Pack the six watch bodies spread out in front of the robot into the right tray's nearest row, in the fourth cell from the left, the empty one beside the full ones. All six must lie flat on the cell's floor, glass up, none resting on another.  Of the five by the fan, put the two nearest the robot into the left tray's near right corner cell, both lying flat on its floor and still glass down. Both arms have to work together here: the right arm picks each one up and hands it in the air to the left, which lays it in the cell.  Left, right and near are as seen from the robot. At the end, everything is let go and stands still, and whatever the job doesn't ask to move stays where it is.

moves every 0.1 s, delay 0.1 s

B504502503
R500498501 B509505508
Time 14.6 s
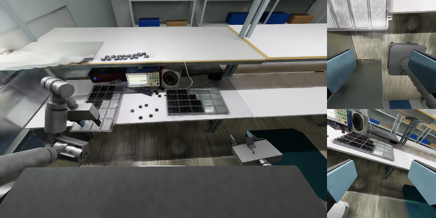C552 R603639311500537593595470512082e612615181 L399640327502600500600498501082e394613286 E500552

R500498501 B513507512
B516509513
B517510515
B517510516
B517510516
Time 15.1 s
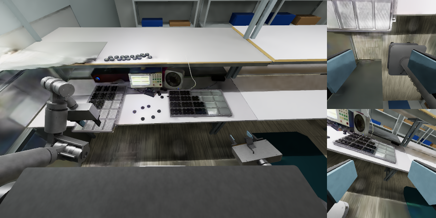C552 R602636317498537593594470514082e613612187 L397638330502600500600498503082e394611288 E500552

B517509516
B517509516
B517509516
B517509516
B517510516
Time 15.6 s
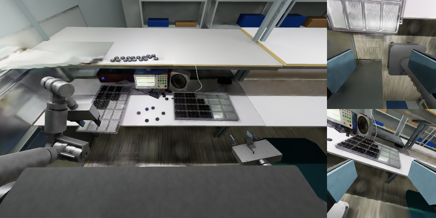C552 R603641313499537593595470513082e613617183 L398642328502600500600498502082e394615286 E500552

B517510516
B517510516
B517510516
B517509516
B517509515
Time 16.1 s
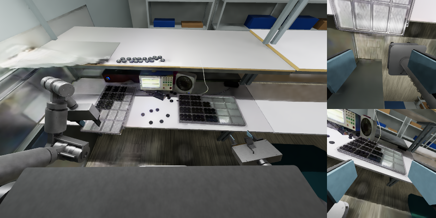C552 R598636316499537593595470513082e607612186 L393637332502600500600498502082e389610290 E500552

B517509515
B517509515
B517510516
B517510516
B517510516
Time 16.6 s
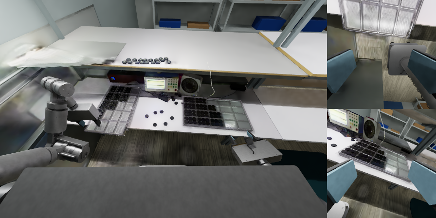C552 R601638314500537593595470512082e609614184 L396639332502600500600498501082e392612290 E500552

B517509516
B517509516
B517509516
B517509516
B517510516
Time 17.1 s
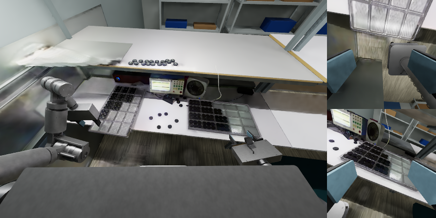C552 R602640314499537593595470513082e611616184 L397641329502600500600498502082e393614288 E500552

B517510516
B517510516
B517509516
B517509516
B517509515
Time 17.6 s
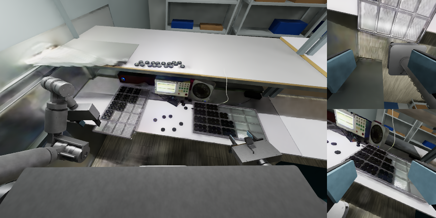C552 R601639320498537593594470514082e612615190 L396640334502600500600498503082e393613292 E500552

B517509515
B517509516
B517509516
B517509516
B517510516
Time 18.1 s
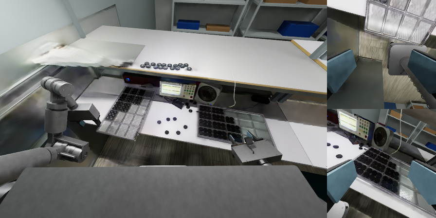C552 R597639311499537593595470513082e607615181 L393640327502600500600498502082e389613285 E500552

B517510516
B517510516
B517509516
B517509516
B517509516
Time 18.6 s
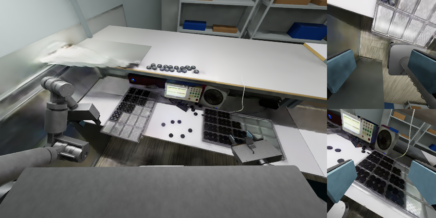C552 R602638316498537593594470514082e612614186 L397639330502600500600498503082e394612289 E500552

B517509516
B517509516
B517509515
B517509515
B517509515
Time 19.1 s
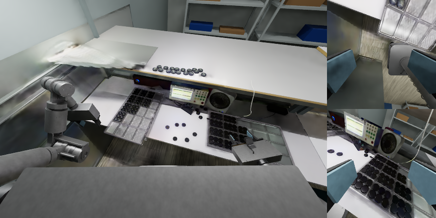C552 R600639318498537593594470514082e610614188 L395640332502600500600498503082e391613290 E500552

B517509516
B517509516
B517509516
B517509516
B517509516
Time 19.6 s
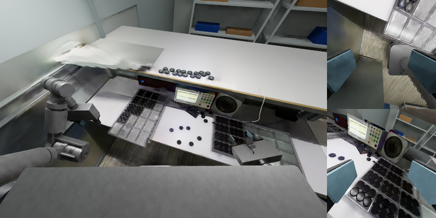C552 R601639317499537593595470513082e610615186 L397640332502600500600498502082e393613291 E500552

B517510516
B517510516
B517509516
B517509516
B517509515
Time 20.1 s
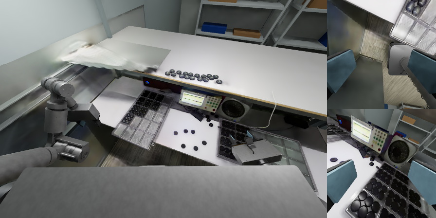C552 R603641314499537593595470513082e612616184 L398642329502600500600498502082e394615288 E500552

B517509516
B517509516
B517509516
B517509516
B517509516
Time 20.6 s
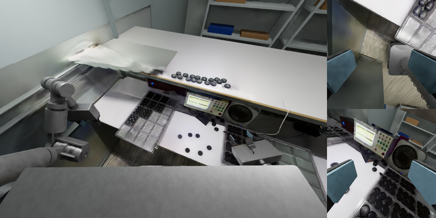C552 R600641315499537593595470513082e610617184 L396642330502600500600498502082e392615289 E500552

B517509516
B517509516
B513506511
B508504507
hold
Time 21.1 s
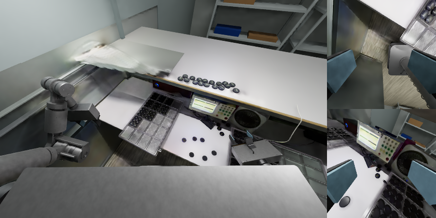C553 R599645310499537593595470513082e608621179 L394646326502600500600498502082e390619284 E500552

hold
hold
hold
R499502499499504502460
R498504498497507505460
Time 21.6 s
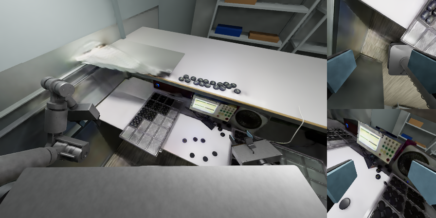C553 R599645309500538593595471512075e606621179 L394646325502600500600498501082e390619284 E500552

R494508496494515511475e475509507
R492511495492522515493e459514513
R488513494490527519500
R487515493488531523500
R485515494488533524500e431513544
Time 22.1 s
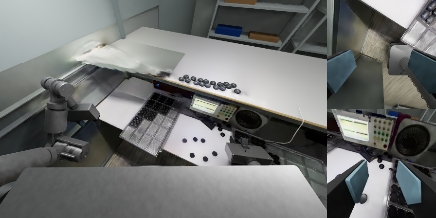C553 R596652306523555581597494477043e585627187 L394646325502600500600498501082e390619284 E500552

R485515494488533523500e457515553
R485515495489532522500
R486514496489532522500
R487513496489531522500e504516569
R487513497489532521500e506510565
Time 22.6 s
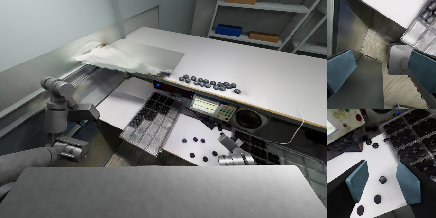C553 R589661300533584544560517422043e566635215 L394646325502600500600498501082e390619284 E500552

R488514496488532521500
R487514496488531521500
R488515497490529520500e505499537
R491518497490527518500e506499527
R496525501492520513500
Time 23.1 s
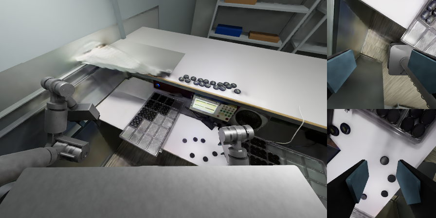C553 R582670297511599508499508400043e567636241 L394646325502600500600498501082e390619284 E500552

R498531506495515510500
R501526504497508505500
R502517503498502502500e521506498
R501508502e519505498
R504503500
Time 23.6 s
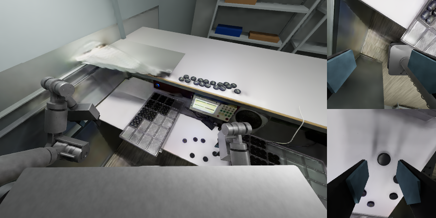C553 R581682299500600499480499402043e571637244 L394646326502600500600498501082e390619284 E500552

hold
hold
hold
R499504499
R497509498
R496516497
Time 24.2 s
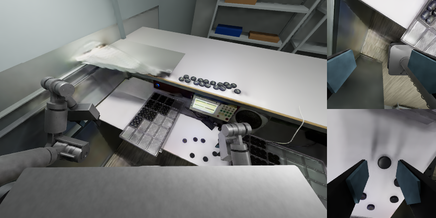C553 R582683299500600499480500402043e573638243 L394646326502600500600498501082e390619284 E500552

R495522497e517505487
R497519497e523506489
R503514497
R501508500
R500504500
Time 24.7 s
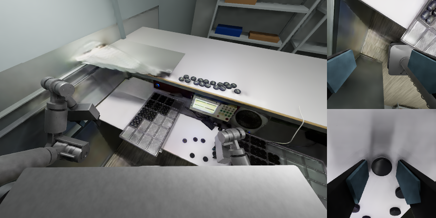C553 R580692298500600499481499402043e578640239 L394646326502600500600498501082e390619284 E500552

R500501500500500499480e513502499
R500500500500500499480e513502499
R502501499500500499490
R501501500500500500495
R500500500500500500495
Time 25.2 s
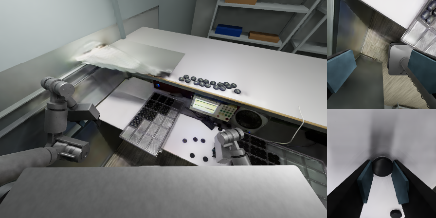C553 R580693298501600499481499402028e582640239 L394646326502600500600498501082e390619284 E500552

R500500500500500500495
R500500500500500500505
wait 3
R500492500
R500484500
R507474496501505500500
R514467494501509500500e512500508
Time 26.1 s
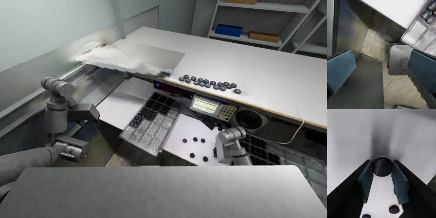C553 R581688297501600499479499402028e582640239 L394646325502600500600498501082e390619284 E500552

R528476487500516500500e519502501
R543486481500523500500
R553493473500530500500
R559496470500534500500
R561497468500535500500
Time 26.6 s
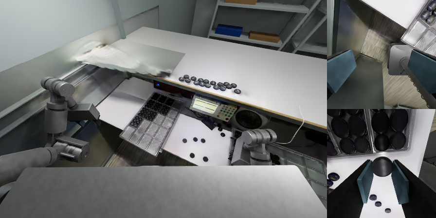C553 R601678288500600500441500419028e589641238 L394646326502600500600498501082e390619284 E500552

R562497468500535500500
R562498468500535500500
R562497469500536499500
R561497470500535499500
R563497469501535500500
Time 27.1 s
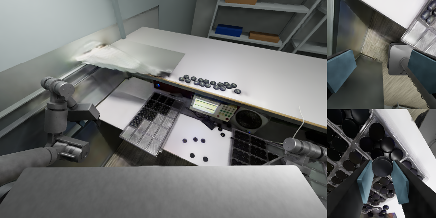C553 R634677271500600499404500473028e601641233 L394646326502600500600498501082e390619284 E500552

R560497469501534500500
R562497468500536500500
R554499473500531500500e531492509
R546500478500526500500
R528510487500516500500
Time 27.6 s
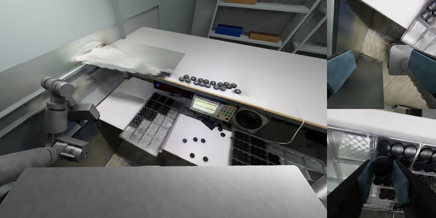C553 R665676255500600499406500534028e616639235 L394646326502600500600498501082e390619284 E500552

R514518493500507500500
R503519497
R500515499
R499508499
R499503499
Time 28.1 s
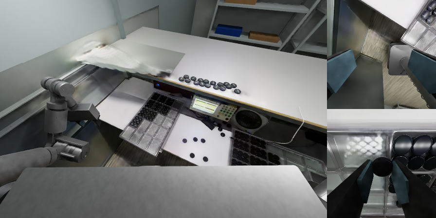C553 R671683253500600500410500544028e618638235 L394646326502600500600498501082e390619284 E500552

hold
hold
hold
R504503501
R507505502
R505506501
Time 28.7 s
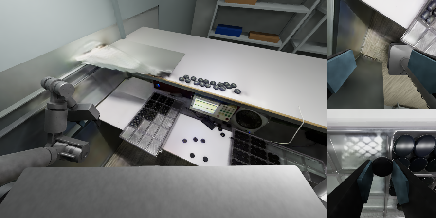C553 R671685253499600499410500544028e617639234 L394646326502600500600498501082e390619284 E500552

R502506500
R500503500
hold
hold
hold
R500500500500499499514
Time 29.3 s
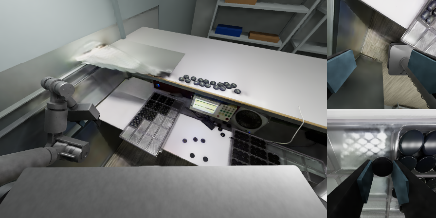C553 R672686253500600500411500545028e618638234 L394646326502600500600498501082e390619284 E500552

R500500500500499500508
hold
hold
hold
hold
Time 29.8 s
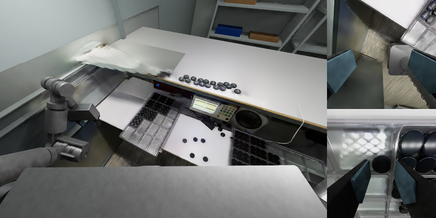C553 R672686253500600500410500544036e618638234 L394646326502600500600498501082e390619284 E500552

hold
R500493500500500500506
R499486500500500500506
R491480504
R483477507
R467486513
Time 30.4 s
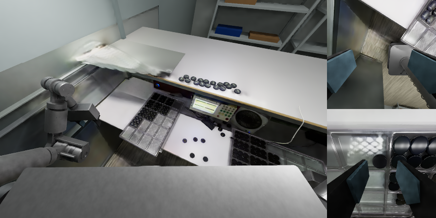C553 R670680253500600499410500544042e617638235 L394646326502600500600498501082e390619284 E500552

R454495517
R443499520
R439500522
R436501523
R437501522e442499510
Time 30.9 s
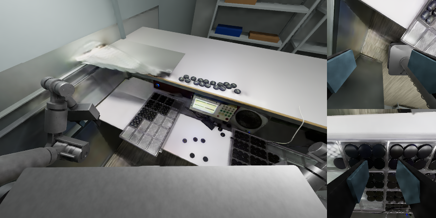C553 R643677263501600499410501544042e597641240 L394646326502600500600498501082e390619284 E500552

R436501523e440495507
R435500523
R436500522
R436501522
R435501522e491499467
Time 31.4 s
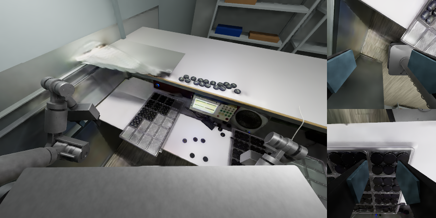C553 R609677275500600500411500545042e570638242 L394646326502600500600498501082e390619284 E500552

R437501519e503501471
R439501518
R438500520
R446501517e502499503
R454503515
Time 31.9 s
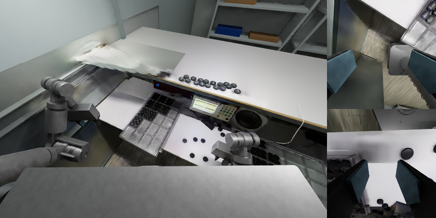C553 R576677286500600500410500545042e567637233 L394646325502600500600498501082e390619284 E500552

R469513511
R481521507
R491521502e515505496
R497518499e521506497
R502510500
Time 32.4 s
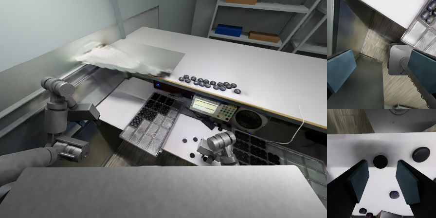C553 R563685290500600500410500544042e568637233 L394646326502600500600498501082e390619284 E500552

R502502499
hold
hold
R500506501
R500511501
R501512499
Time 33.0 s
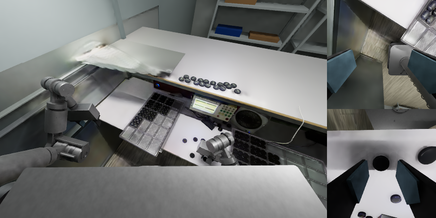C553 R563688291500600500410500544042e572638233 L394646326502600500600498501082e390619284 E500552

R501513499e520504500
R500509499e524504503
R503504500
R501501500500500499480
R500500500500500499480
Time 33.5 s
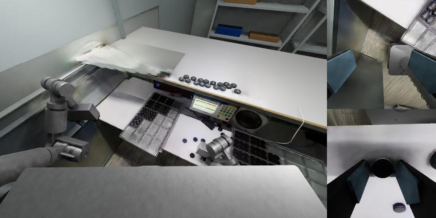C553 R564692290501600500410501544037e578640233 L394646326502600500600498501082e390619284 E500552

R500500500500500500491e505501501
R500500500500500500495e506501501
R501501500500500500495
R500500500500500500495
R500500500500500500505
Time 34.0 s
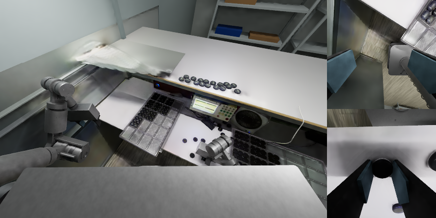C553 R563693290501600500410501544028e579640233 L394646326502600500600498501082e390619284 E500552

hold
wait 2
R500493500
R500486500
R506475498
R511467496e512501512
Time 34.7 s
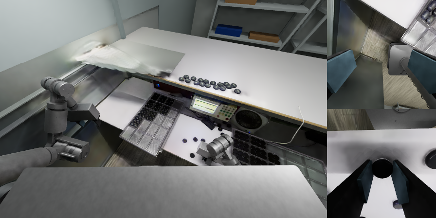C553 R564689289501600499410501544028e580640233 L394646325502600500600498501082e390619284 E500552

R524475493e523502506
R537484489
R550492482
R558497479
R562499477
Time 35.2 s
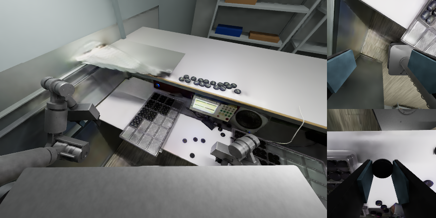C553 R582678284500600500410500544028e591640232 L394646326502600500600498501082e390619284 E500552

R562498477
R563498477e526497475
R563498477e522495476
R561498477
R563497477
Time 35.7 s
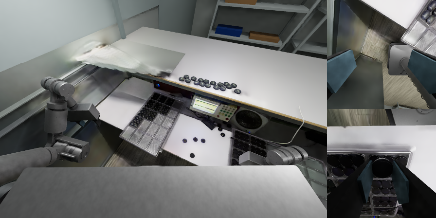C553 R615678271500600499410500543028e608639219 L394646326502600500600498501082e390619284 E500552

R561498477
R563498476e525488481
R563497476e523488484
R562497477
R562497477
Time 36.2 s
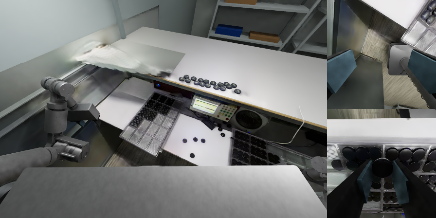C553 R647676259500600500410500543028e624632209 L394646326502600500600498501082e390619284 E500552

R562497477
R562497477
R560497477
R547502482e518488500
R535506487e511493503
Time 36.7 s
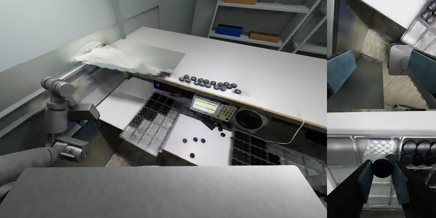C553 R679676247500600499410500544028e638622203 L394646326502600500600498501082e390619284 E500552

R519517494
R508525498
R501522499
R500514500
R500507500
